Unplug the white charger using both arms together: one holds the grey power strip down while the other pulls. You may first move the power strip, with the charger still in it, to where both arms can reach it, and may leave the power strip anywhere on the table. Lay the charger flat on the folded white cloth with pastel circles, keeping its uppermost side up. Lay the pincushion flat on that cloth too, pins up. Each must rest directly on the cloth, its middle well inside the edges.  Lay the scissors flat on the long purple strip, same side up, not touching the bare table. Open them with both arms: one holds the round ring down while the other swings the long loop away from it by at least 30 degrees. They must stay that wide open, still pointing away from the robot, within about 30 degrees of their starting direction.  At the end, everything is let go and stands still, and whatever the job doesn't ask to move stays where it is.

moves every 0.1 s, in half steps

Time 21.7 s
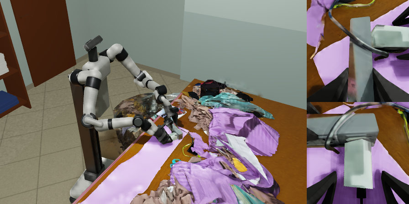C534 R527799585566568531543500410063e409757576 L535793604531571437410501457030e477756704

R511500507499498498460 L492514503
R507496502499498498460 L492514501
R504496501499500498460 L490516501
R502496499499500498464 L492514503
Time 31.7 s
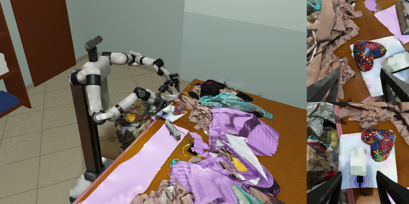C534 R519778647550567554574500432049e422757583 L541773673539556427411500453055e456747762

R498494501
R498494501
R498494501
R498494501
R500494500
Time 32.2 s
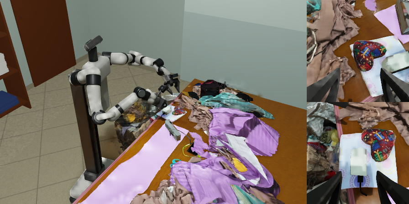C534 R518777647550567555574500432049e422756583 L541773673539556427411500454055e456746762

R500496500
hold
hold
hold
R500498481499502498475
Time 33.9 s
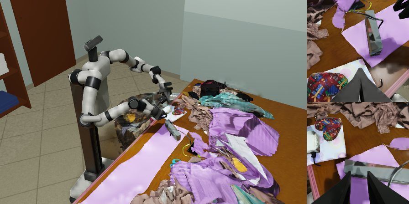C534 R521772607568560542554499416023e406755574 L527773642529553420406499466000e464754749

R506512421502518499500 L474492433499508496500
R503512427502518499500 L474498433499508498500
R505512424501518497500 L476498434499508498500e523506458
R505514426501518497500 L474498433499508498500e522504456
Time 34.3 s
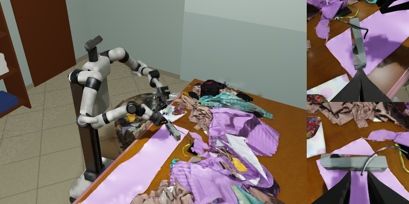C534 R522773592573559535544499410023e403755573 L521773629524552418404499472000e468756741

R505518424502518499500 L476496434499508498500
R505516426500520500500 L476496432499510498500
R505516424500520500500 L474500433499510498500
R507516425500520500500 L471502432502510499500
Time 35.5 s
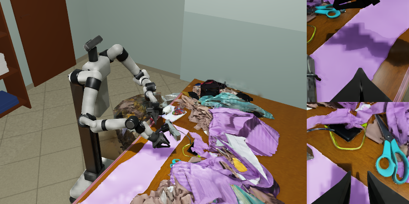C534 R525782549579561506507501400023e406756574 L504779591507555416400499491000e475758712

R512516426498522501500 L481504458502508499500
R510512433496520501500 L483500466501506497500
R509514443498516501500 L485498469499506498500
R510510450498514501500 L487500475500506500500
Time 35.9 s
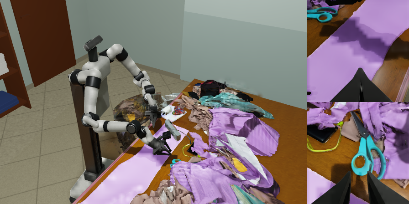C534 R526784537579561496494501400023e411754575 L501780585504555417400500495000e476757706

R508510457498514501500 L491502480
R507508466496510501500 L491500482500504500500
R506508470496508499500 L492498484
R505506473497508499500e515502507 L492500484499504498500
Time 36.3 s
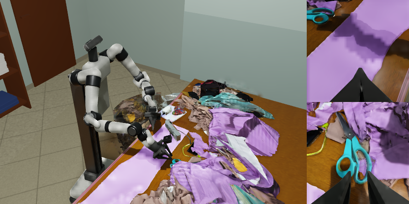C534 R527785530578562491488500401023e414753575 L500781582503556417400499497000e476757703

R504508482498508501500 L490498484
R503510484501506502500 L490500484500504500500
R501506480498506501500 L495498485500504500500
R501506480498506501500 L497500491
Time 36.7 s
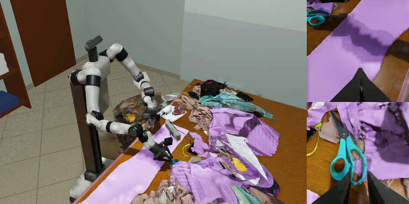C534 R527787527577562488485501401023e416753576 L499781580501556417400499498000e476757702

R503506484 L496496495
R502504482498504501500 L497498497
R502504482496504501500 L497498497
R503504490 L497498497
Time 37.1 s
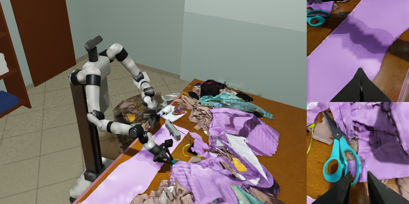C534 R527787524577562486482500402023e418752577 L499781580501556417400500498000e476757701

R503502497 L497496497
hold
R501504497
R501504497
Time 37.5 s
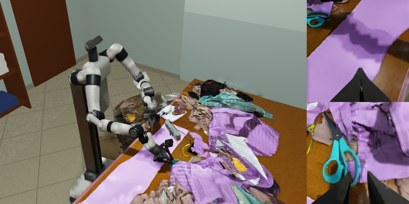C534 R528787524577562486482500402023e418752577 L499781580501556417400500499000e476757701

R499506498
R499502498
hold
R509514497501500502500
R518528498502500506500
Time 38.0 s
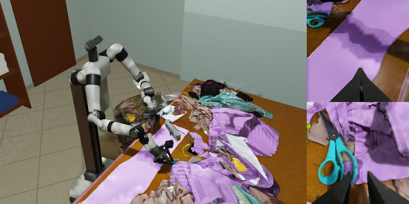C534 R528789522576563484481499402023e420751577 L499781580501556417400500499000e476757701

R527534503503498508500
R535528509503496508500
R532522506501496504500
R528520507501496502500
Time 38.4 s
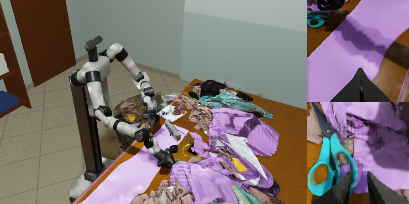C534 R533796522573567485481499402023e429746580 L499781580501556417400500499000e476757701

R520520508
R515520507
R513512506
R510508503
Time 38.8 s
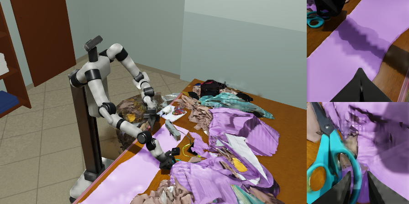C534 R535801523572568486483498402023e435743583 L499781580501556417400500499000e476757701

R507500502502500499477
R506498504502500499477
R501498502502500499488
R500498500502500499488
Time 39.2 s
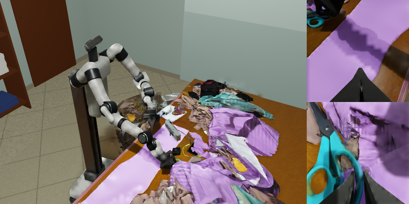C534 R536801523572568486483498402013e436741584 L499781580501556417400500499000e476757701

R498500501502500499488
R500480500
R498464501
R499450496
R497446492
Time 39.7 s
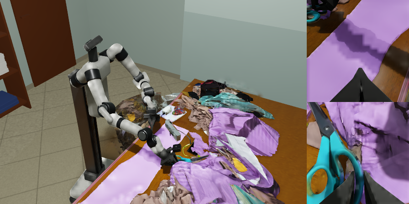C534 R536794524573567488483501401013e434742582 L499781580501556417400500499000e476757701

R496470495
R499486496
hold
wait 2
R483500511499504503490
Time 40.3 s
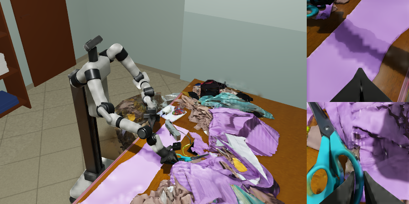C534 R536790524573567487482500402013e431742581 L499781580501556417400500499000e476757701

R467500520
R449500529498506501490
R430522529501512504490
R426528535501512504490
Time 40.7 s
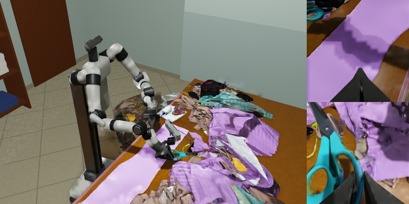C534 R527789531572567483478500403013e419753578 L499781580501556417400500499000e476757701

R432516535501512502490
R434512536501510502490
R435510538500510500490
R435512538501510502490
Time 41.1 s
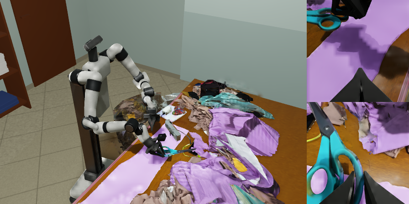C534 R515789538571567477470499405013e407765581 L499781580501556417400500499000e476757701

R436514540501510502490
R438512539501512502490e466564553
R439512543502512499490e471566561
R444512539502510499490
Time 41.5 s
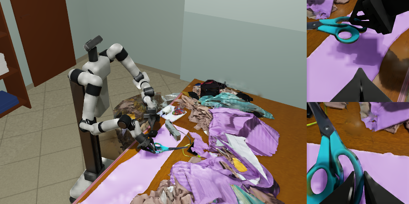C534 R503790546569567473464499407013e400776589 L499781580501556417400500499000e476757701

R448510533502508499490
R458510526500508500490
R466512523500506500490
R472518516e490526538
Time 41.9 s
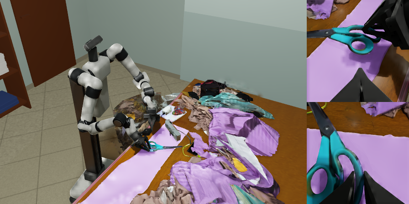C534 R496792550567567469460498408013e396782596 L499781580501556417400500499000e476757701

R479518512502504499490e491522535
R489520510
R492518507
R494514500
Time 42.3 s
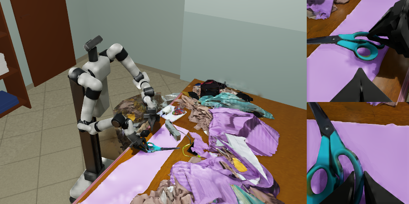C534 R493796552567568469459500409013e394784600 L499781580501556417400500499000e476757701

R496512499
R498512501e500508513
R500514500e503508514
R501512504
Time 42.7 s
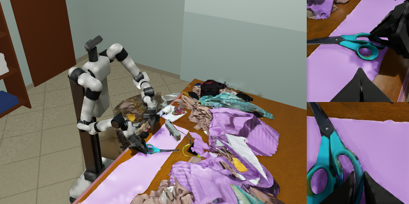C534 R492798551567567468458499409013e393785602 L499781580501556417400500499000e476757701

R503512503
R503510501
R501504502
hold
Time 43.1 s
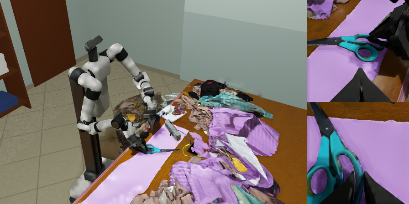C534 R493798552567567468458499409013e393786602 L499781580501556417400500499000e476757701

hold
hold
hold
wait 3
L497510486
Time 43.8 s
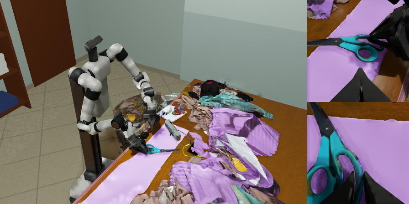C534 R492799552567567468458499409013e393786602 L499781579501556417400500499000e476757700

L497522474
L491536457
L486542448
L483542447
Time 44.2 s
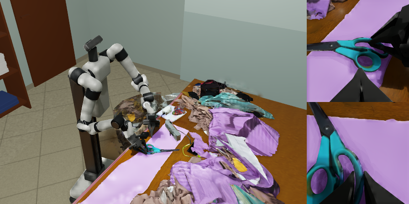C534 R492799552567567468458499409013e393786602 L498787571501556417400500498000e474757693

L483538447
L487536458
L486538467
L491536480
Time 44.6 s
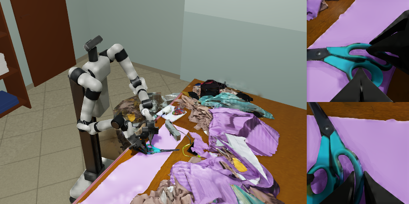C534 R492799552567567468458499409013e393786602 L497794563501556417400500499000e471758686

L493536487
L496528495
L497524499
R502498495500494500490 L496518501
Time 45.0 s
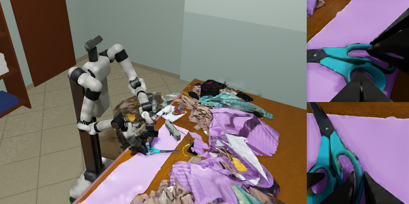C534 R492800552567567469458500409013e392785601 L496797562501555416400500499000e470759684

R505498490500488500490 L497516503
R505498479498476501490 L497512503
R507496472498468501490 L497512503
R507498461499464503490 L498512505
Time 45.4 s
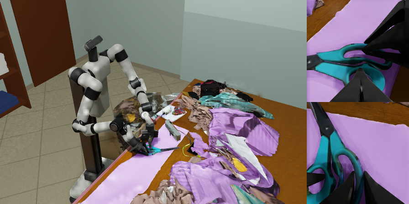C534 R494800550572567483477501403013e387779593 L496797561501555416400500499000e470759684

R509498459499462503490 L498512505
R510498456496462501490 L497510503
R512498457496462501490 L497508503
R516496462496462501490 L499508503
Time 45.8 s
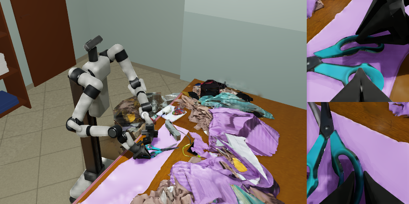C534 R498800544575566505505501400013e385767580 L496797561501554416400500499000e470759683

R516496462496464501490 L499508504
R513496466496470501490 L499508504
R513496470497476503490 L499508504
R509496478497486503490 L501506504
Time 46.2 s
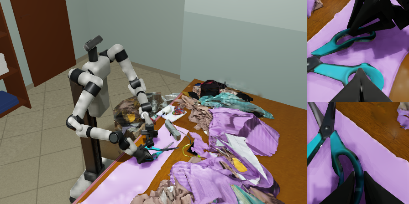C534 R501800541572567521527501404013e388759573 L495797561501554416400500499000e470759683

R505494479498492501490 L501506504
R503496486497498499514 L501506504
R502494487498502501509 L501504502
R501496491498502501508
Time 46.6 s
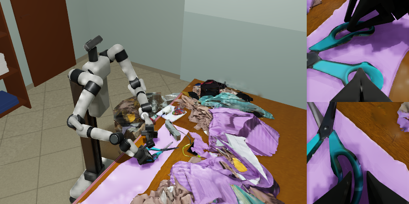C534 R502799540571567523530501405021e390757573 L495799562500555416400500499000e470759684

R499496492 L502494499
R497502492 L502494499
R497502492 L502494499
R498486494 L502476499
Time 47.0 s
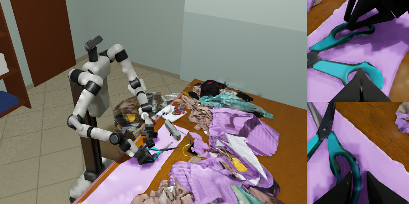C534 R501799539571567522530500405021e390756572 L495799562500555417400500499000e470759684

R499468496 L502460499
R497446499 L505438502
R497426499 L506416498
R488426496499498498539 L504404505494500496540
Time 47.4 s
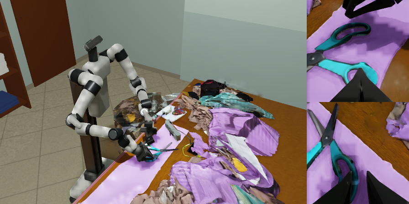C534 R500790537571568520528499404027e389753571 L493792564499558418400499501004e471757686

R480436499502498499539 L508408516495500498540
R480444499500500500526 L512420521495498498540
R480460503503498503507 L514432521497498497532e508500516
R487482505 L505452509495500498519e503502508
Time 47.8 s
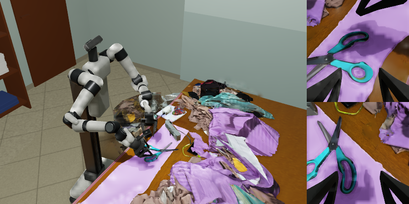C534 R497778535571567520528499404059e386750569 L494780569499558418400499500054e474756689

R494492502 L503468497493500498509
R498500507 L502484495
R498502507 L502484495
R498502507 L502482493
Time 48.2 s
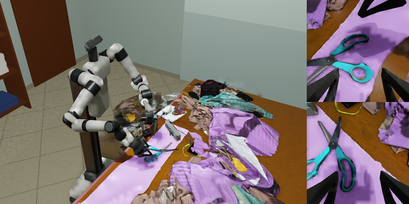C534 R497778535571567521529499404059e386749569 L495779569500557418400499500059e474756690

R500500506 L502482493
R499500504 L500486494
L501488496
L501492497
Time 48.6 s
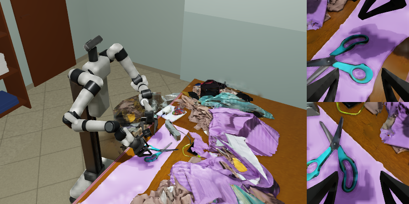C534 R497778536571567521529500404059e386749569 L495779569500557418400500500059e474756690

L502494499
L502496499
hold
hold
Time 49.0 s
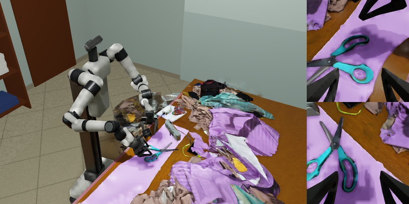C534 R497778536571567521529500404059e386749569 L495778569500557418400500500059e474756690

hold
hold
hold
hold
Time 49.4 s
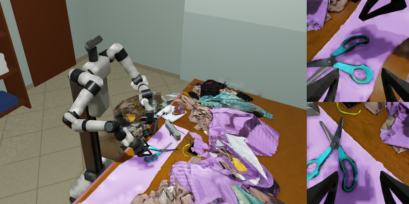C534 R497778536571567521529500404059e386749569 L495778569500557418400500500059e474756690

hold
hold
hold
hold
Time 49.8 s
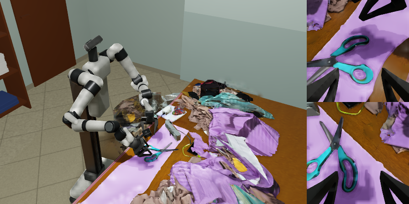C534 R497778536571567521529500404059e386749569 L495778569500557418400500500059e474756690

done
